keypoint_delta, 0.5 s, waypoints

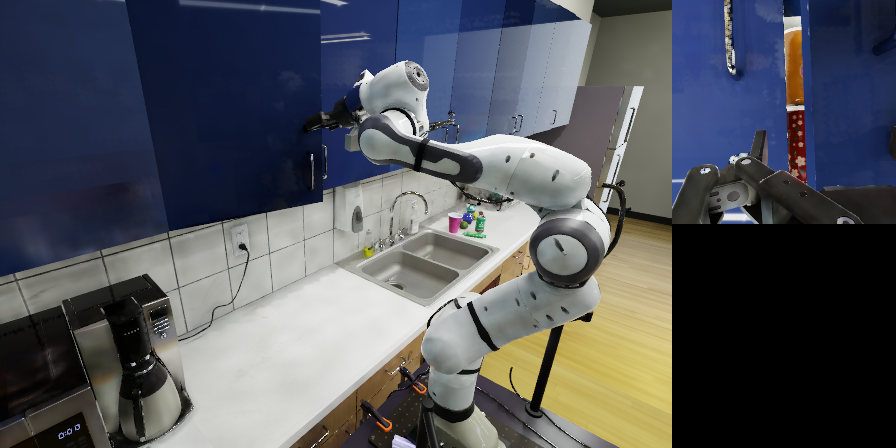R -52 105 995, -64 38 67, -73 0 -69, 88. Camera 888, 0 37 93, 100 0 0

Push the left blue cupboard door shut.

R483480562501491503498491505
